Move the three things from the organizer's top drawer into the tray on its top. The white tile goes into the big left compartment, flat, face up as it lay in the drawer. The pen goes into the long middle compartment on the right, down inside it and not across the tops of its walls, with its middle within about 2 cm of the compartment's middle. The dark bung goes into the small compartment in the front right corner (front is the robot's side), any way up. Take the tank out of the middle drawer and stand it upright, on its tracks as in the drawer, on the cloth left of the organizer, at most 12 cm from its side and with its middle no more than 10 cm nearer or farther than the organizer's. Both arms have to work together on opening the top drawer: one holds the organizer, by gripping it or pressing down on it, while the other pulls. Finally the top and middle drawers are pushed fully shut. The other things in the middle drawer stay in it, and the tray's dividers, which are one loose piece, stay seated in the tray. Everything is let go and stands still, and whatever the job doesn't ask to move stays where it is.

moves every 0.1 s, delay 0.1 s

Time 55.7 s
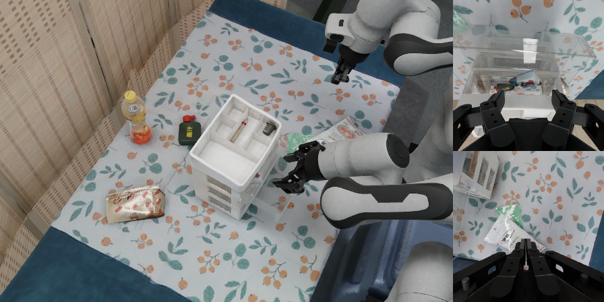C560 R569765455483599504524500597002e690682412 L530777393440575527458499409066e634676308

L497506504503500504500
L498505504503500504500
L498504504503500504500
L498504504503500504500
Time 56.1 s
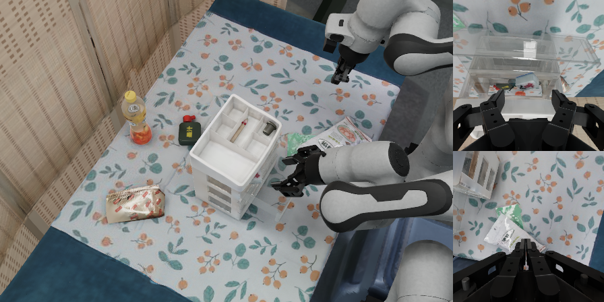C560 R569765455483599504524500597002e690682412 L529780393437572528458499409066e636678314

L498502504502500504500
L498499504502500503500
L499496505
L499494506
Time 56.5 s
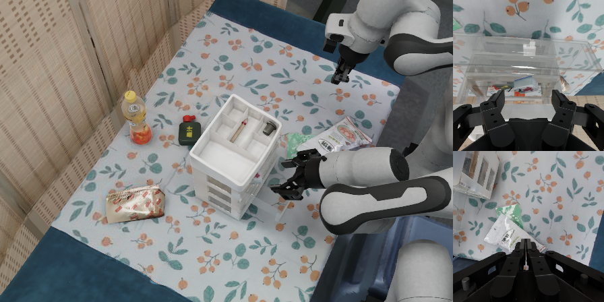C560 R569765455483599504524500597002e690682412 L529783392435570529458499409066e638680319

L500494506
L500494506
L500495506
L500496505
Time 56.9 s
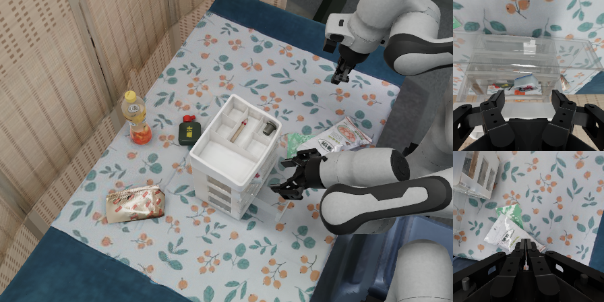C560 R569765455483599504524500597002e690682412 L528782393434569530458499409066e638680319

L500497505
L500498504
L500499502
hold
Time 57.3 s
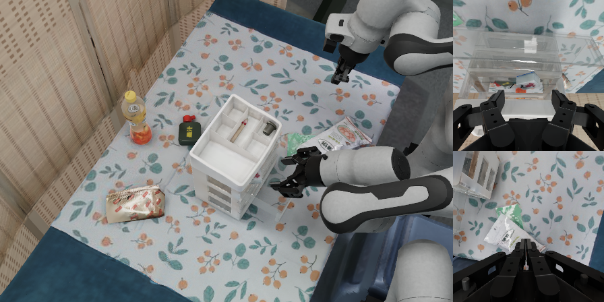C560 R569765455483599504524500597002e690682412 L528781394434569530458500409066e638680319

hold
hold
L491512504
L481522508
L478525509
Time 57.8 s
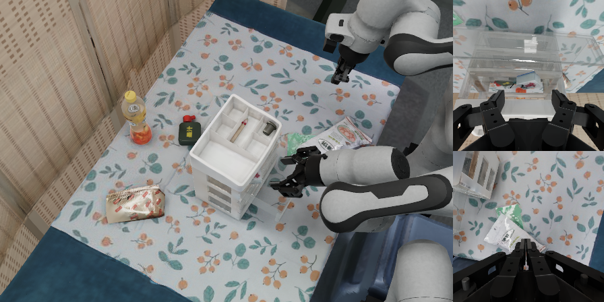C560 R569765455483599504524500597002e690682412 L528782394434568530458499409066e638681322

L474529512
L474529514
L479524514
L484518513
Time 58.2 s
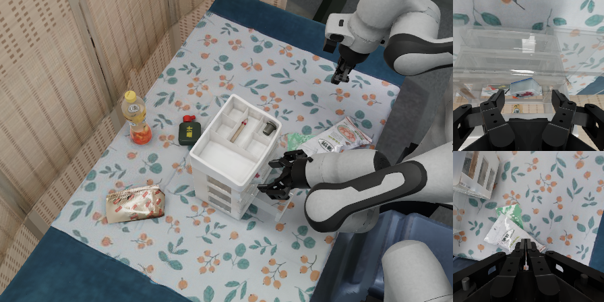C560 R569765455483599504524500597002e690682412 L520790396433569529459498409066e632683338

L492510510
L498505508
L502503505
L503502504
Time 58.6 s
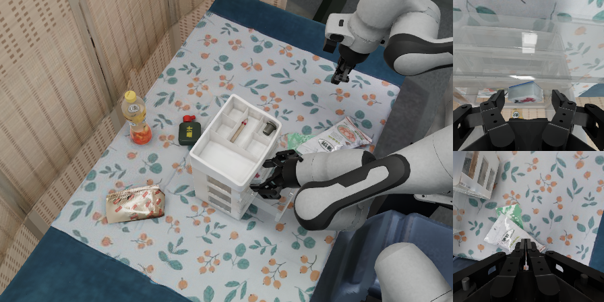C560 R569765455483599504524500597002e690682412 L517793398433569529459499409066e628685346

L502502502
hold
L499500500500500499460
L499500500500500499460
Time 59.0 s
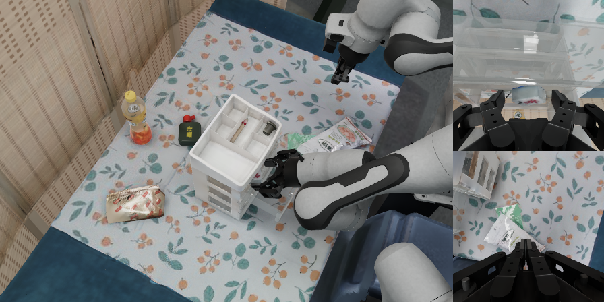C560 R569765455483599504524500597002e690682412 L517794399434569530458500409064e627685346

L500500500500500499460
L500499499500500500460
L500499499499500500460
L500499499499500500460
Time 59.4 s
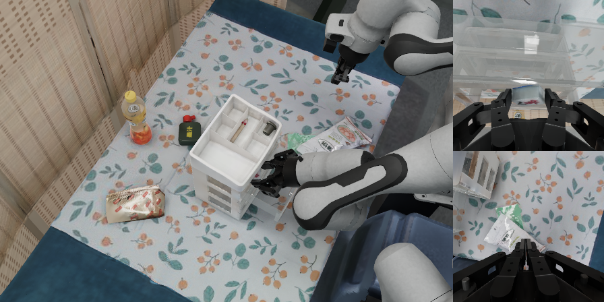C560 R569765455483599504524500597002e690682412 L517794399435569530458500409046e626684346

L503498497498501498460
L505497496497502496490
L508497494497503495490
L511498493496504493490
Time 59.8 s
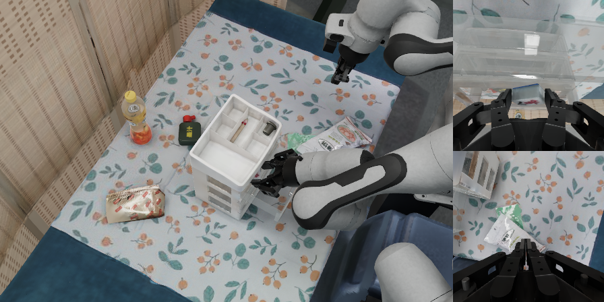C560 R569765455483599504524500597002e690682412 L517793399436570530458500409046e625683344

L513500492496505492490
L514501491495506492490
L515502491495508492490
L515503491495508492490
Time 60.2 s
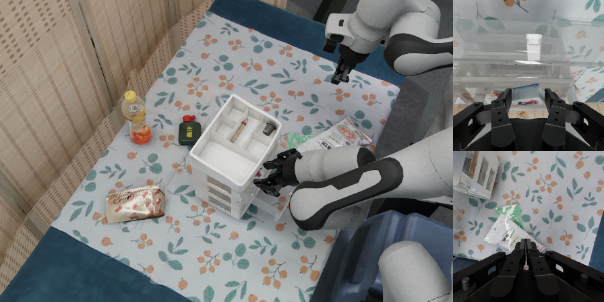C560 R569765455483599504524500597002e690682412 L519791398441575531453500412046e620677336

L515503491495509492490
L515503492495509492490
L514503492495510492490
L514503493495510493490
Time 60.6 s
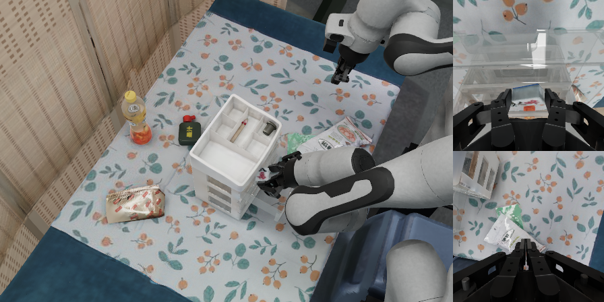C560 R569765455483599504524500597002e690682412 L522791396449580532446500416046e613671326

L511503495496508495490
L511503496496508495490
L512501496496509495490
L510499497497508497490
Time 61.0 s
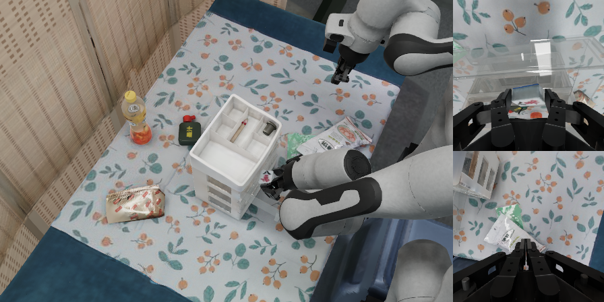C560 R569765455483599504524500597002e690682412 L525791394457584533439500420046e606668318

L507499499498505498490
L505500500498503499490
L504498500
L504498500
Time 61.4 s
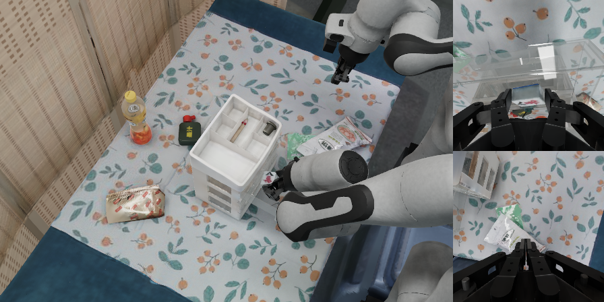C560 R569765455483599504524500597002e690682412 L526792393461586534436501423046e602667313

L503499500499501501525
L503499501499500501525
L502499500500500501525e500500498
L500498500500500501517e499500498
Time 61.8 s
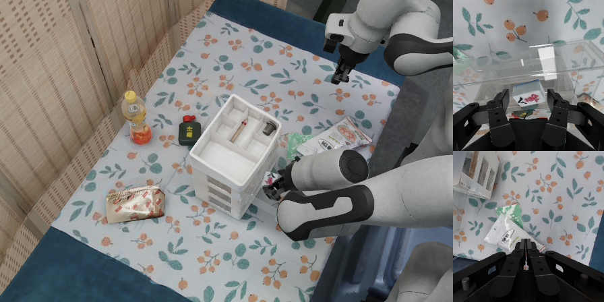C560 R569765455483599504524500597002e690682412 L527792393462586533434500424058e602667312

L497496500501498501508
L493495500
L494496500
L497497499
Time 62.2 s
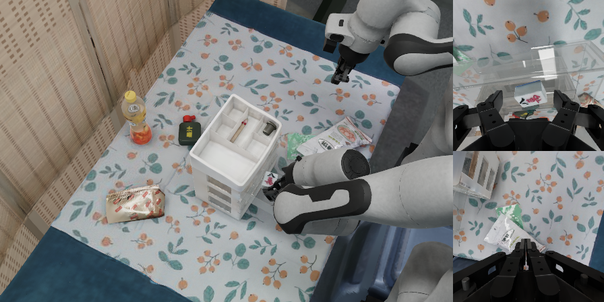C560 R569765455483599504524500597002e690682412 L527792394461586533435500424071e601666312

L500499500
L502500500
hold
hold
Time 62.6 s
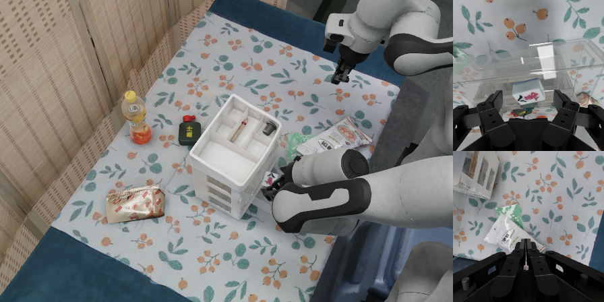C560 R569765455483599504524500597002e690682412 L527791393460585533435500424071e602666312

hold
L500501500497496495500
L500501500494491491500
L500500502492487486500e477498477
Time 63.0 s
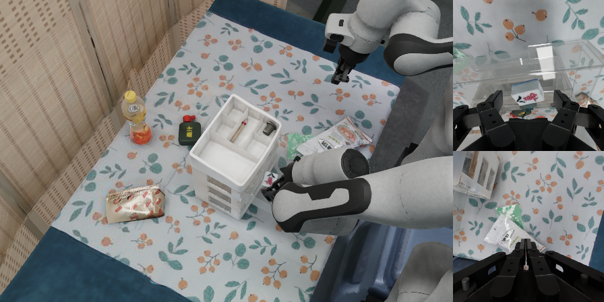C560 R569765455483599504524500597002e690682412 L526791393460586531437499422071e601666311

L501501506492486483500
L503503508491487482495
L502505507491487482495
L500507506491487482495
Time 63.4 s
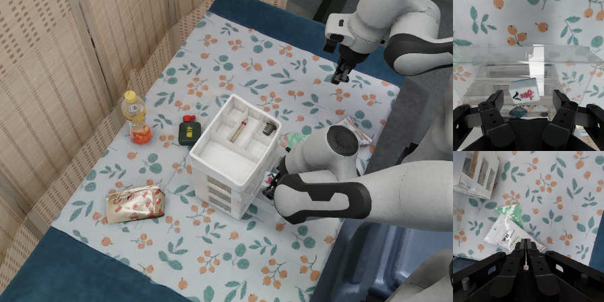C560 R569765455483599504524500597002e690682412 L526790392469593518451500413067e597666305

L499509506491487482500
L498512507494492487500
L498515507496497491500
L500517507498500494500
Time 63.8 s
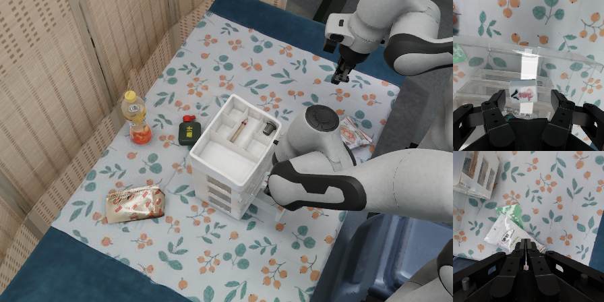C560 R569765455483599504524500597002e690682412 L525789393479597508463499407064e594666307

L501517505499501495500
L502513505499501496500
L502510505500501496500
L502508505501501497500
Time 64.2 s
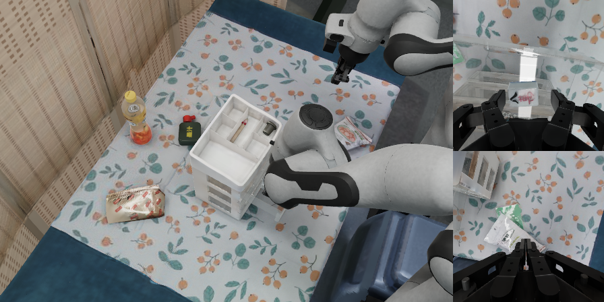C560 R569765455483599504524500597002e690682412 L525792393481598506464498407064e592666310

L502507505501501497500
L502507505501501497460
L502506505501501497460
L501506504501501497460
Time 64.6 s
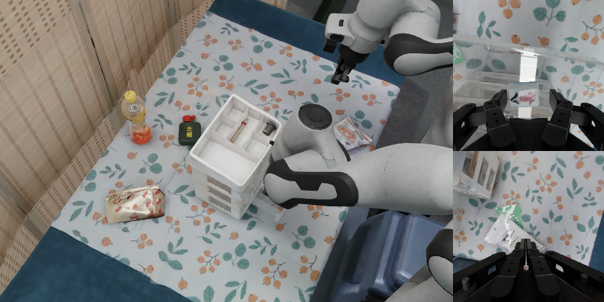C560 R569765455483599504524500597002e690682412 L525792393482598506464499407055e591666310

L500505503500501498460
L501501501500501499460
L504499500500501500460
L507481498500501500460
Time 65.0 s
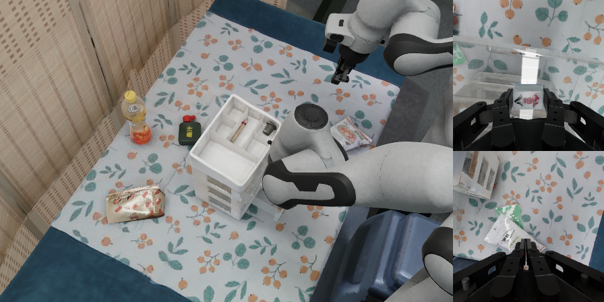C560 R569765455483599504524500597002e690682412 L525793394483598506463500407041e590666311

L509464496
L508446495
L505432494
L504426493
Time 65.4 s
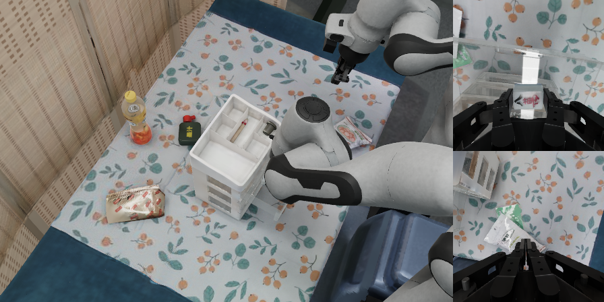C560 R569765455483599504524500597002e690682412 L526786395485599506463500407041e593666307

L504427492
L504448491
L504469491
L504486491
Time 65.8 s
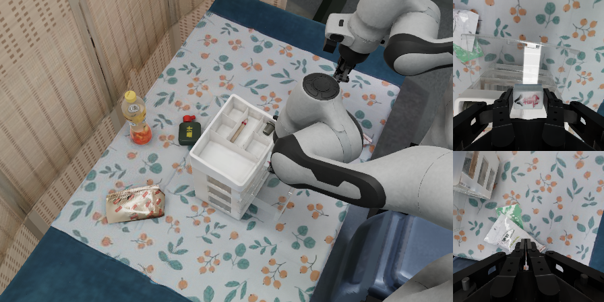C560 R569765455483599504524500597002e690682412 L526768395483598507462501407041e599666298

L503496491
L502498493
L502497495
L501497496
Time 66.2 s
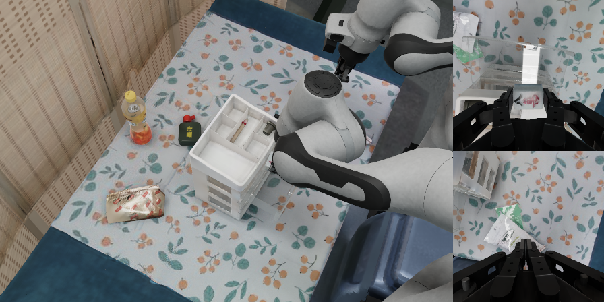C560 R569765455483599504524500597002e690682412 L527767394484599506462500407041e601667297

L501497497
L501499498
hold
hold
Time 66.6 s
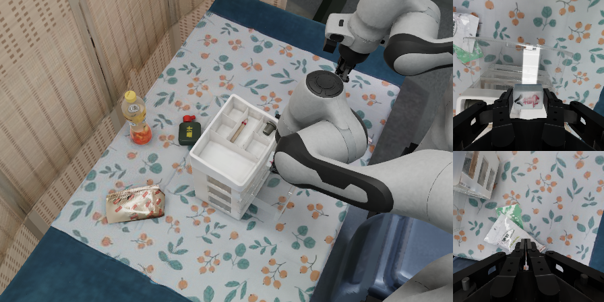C560 R569765455483599504524500597002e690682412 L527765393484598507463500407041e601667296

hold
hold
hold
L498500501
L498500501
L498500501
L498500501
L498500501
L498500501
L498500501
L498500501
L498500501
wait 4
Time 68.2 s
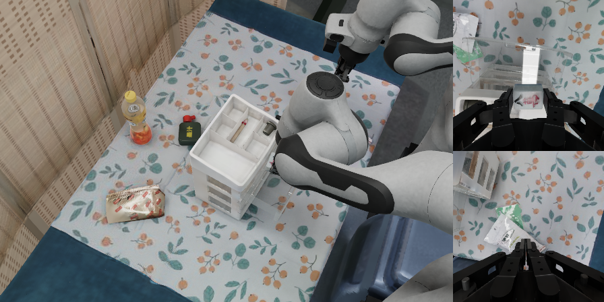C560 R569765455483599504524500597002e690682412 L527766393484598507463500407041e602667295

L493501503500492500490
L486501505500484500490
L480501507499477500490
L476501510499473500490
L475502511499472500490
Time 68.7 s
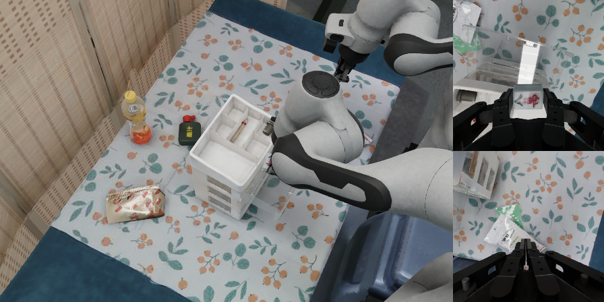C560 R569765455483599504524500597002e690682412 L524766393483598505476501403041e601666298

L475502511498471499490
L475501510498471499490
L476500509498470499490
L476500509498470499490
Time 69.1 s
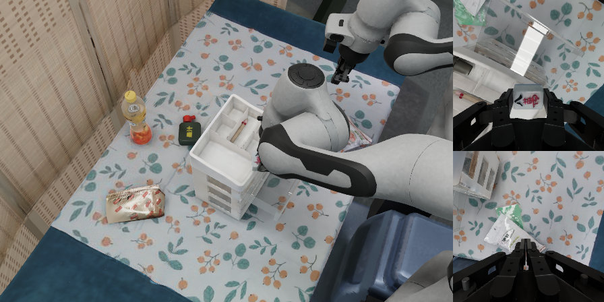C560 R569765455483599504524500597002e690682412 L517767395482598502503502400041e596666305

L476500509497470499490
L476500509497471499490
L476500510497471499490
L476500510498471499490
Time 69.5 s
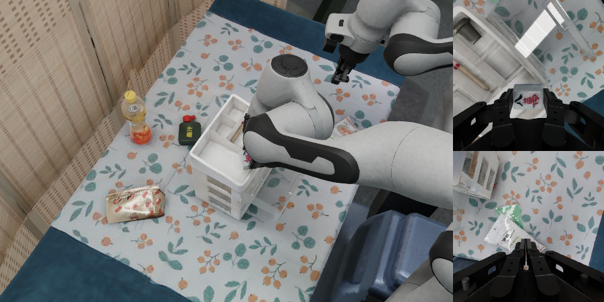C560 R569765455483599504524500597002e690682412 L510767397482598497531502405041e591666311

L476500509498470499490
L476500509498470499490
L476499509497470499490
L478507509497473499490
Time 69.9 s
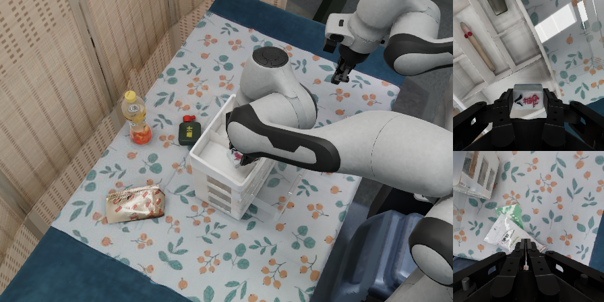C560 R569765455483599504524500597002e690682412 L503767399485599492557502418041e585667317

L480515509497476499490
L487527506497483499490
L493535504497489499490
L496530503498494499490
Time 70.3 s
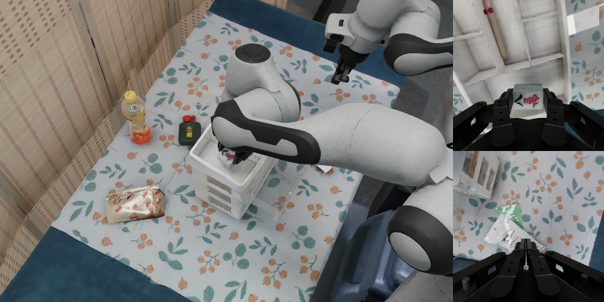C560 R569765455483599504524500597002e690682412 L498772401488599489572501431041e579669322

L497521503499496500490
L498510502
L498502501
L499502501
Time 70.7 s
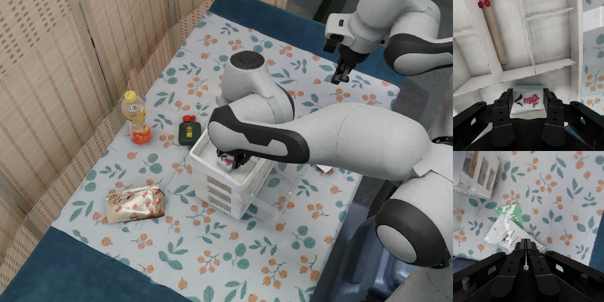C560 R569765455483599504524500597002e690682412 L498778401489599487574499433041e576670325

Re502501505 L499503501
Re502501505 L499502501499499501514
L499502500499499501510
L499502501499499501510
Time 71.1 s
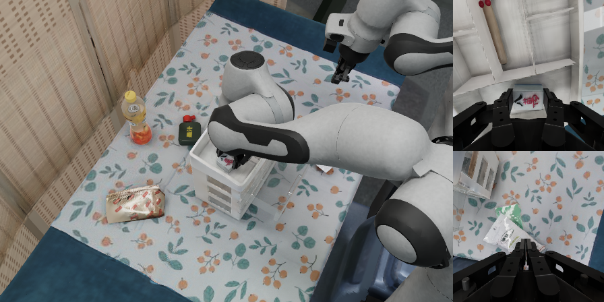C560 R569765456484599504524500597002e690682413 L498778401489599487575500433044e576670325

L500502501
R498503484500503499499 L500498501
R498507470499505498499 L501493502
R497511458499507496499 L501489502
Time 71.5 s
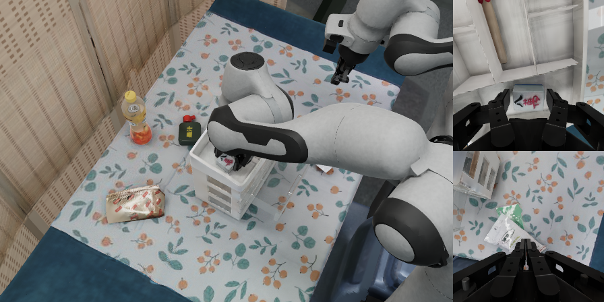C560 R569765454484599504524500597002e690682414 L497779401489598486575500434052e575671325

R498510461499507496499 L501489501
R499510458498507496499 L502476500
R499511457497508496499 L503464498
R499512452496509495499 L504452497
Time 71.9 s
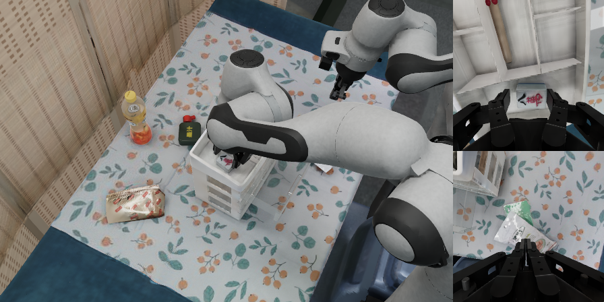C560 R567768444487599505529499596002e690681415 L496777402488598487575501434052e576670325

R500510460497508496499 L505456497
R500511459497508495499 L500464491504500495489
R499512457496508494499 L495475485507500492489
R498514451496509494499 L489482479510500489493
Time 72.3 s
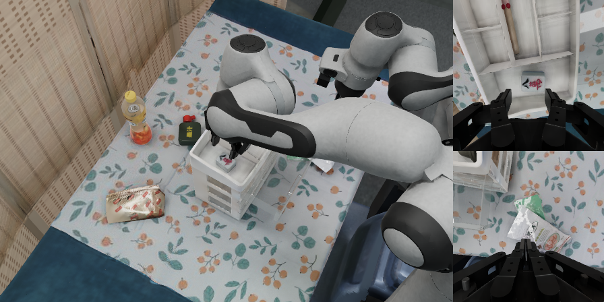C560 R567771432489599504535500594002e690681416 L495767403487598488576502435044e578669323

R499512459497508494499 L489487478508500490500
R498513458497508494499 L487491478509500490489
R496512456497508494499 L487494480511500489489
R494513451496509494499 L486496481513500488492
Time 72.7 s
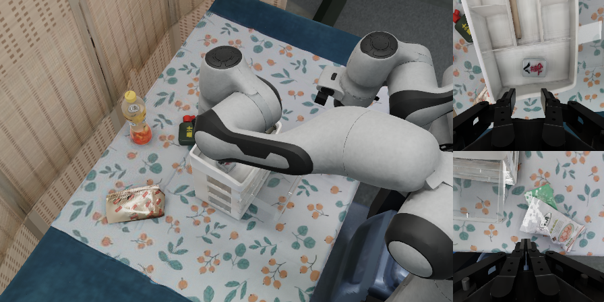C560 R567775421493600503541500591002e687679417 L489765397495600496578501437033e577669320

R493510459497507495499 L489496485511500490500
R487512459497506495499 L487496485512500490489
R482515458497506495499 L486498486512500490489
R478518454497506495499 L483499486514500489493
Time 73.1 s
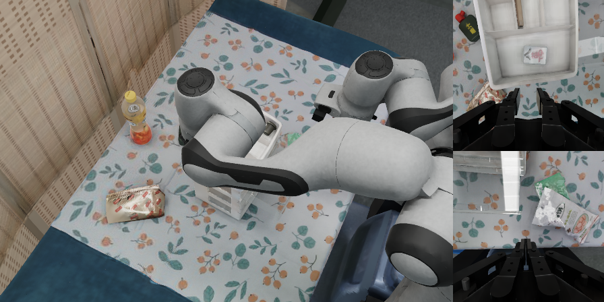C560 R566778410496600503545500589002e681676417 L484765391503600507580501440021e576669319

R481516461497505495499 L486499488511501490500
R476518462497504496499 L485500488512501490490
R471520463497503496499 L485501489513501489490
R467522460497503497499 L483502489514501488494
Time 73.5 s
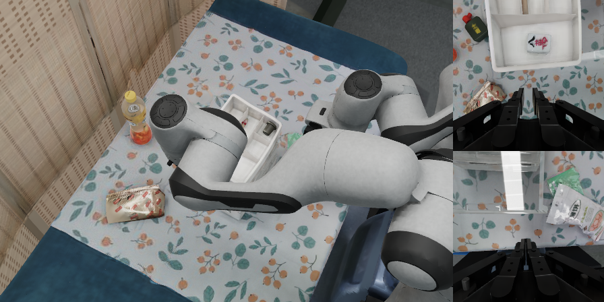C560 R561782401497600502548499588002e671671417 L479766386511598517581501442011e572670318

R473520466497503496499 L486501491512502490500
R471517476497502496499 L485511492514502489493
R468513487497502496499 L485520494517502487493
R472508494498502497499 L488519498516502489500
